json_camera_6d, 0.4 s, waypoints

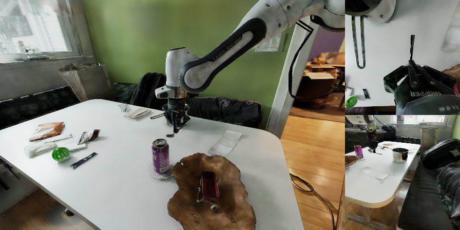R 17 70 677, 0 89 45, 83 26 -50, 6. Camera 447, -3 -90 -43
{"arm": {"position": [0.017, 0.070, 0.677], "rotation": [0.558, -0.376, 0.740, 0.830, 0.255, -0.497], "gripper": 0.006}}

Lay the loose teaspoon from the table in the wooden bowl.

{"arm": {"position": [0.070, 0.082, 0.593], "rotation": [0.445, -0.391, 0.806, 0.895, 0.163, -0.415], "gripper": 0.000}}
